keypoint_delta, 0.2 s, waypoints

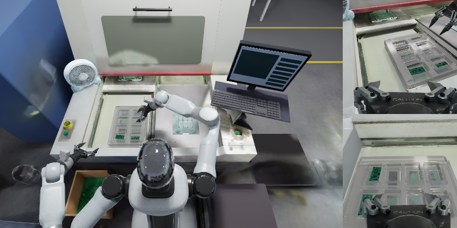R -248 1133 738, -67 74 -1, 0 1 100, 85. L -509 1091 487, 27 59 76, 93 3 -35, 101. Camera 1239, 1 83 56, 100 -1 0

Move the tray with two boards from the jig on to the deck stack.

R498500499501500495500501504
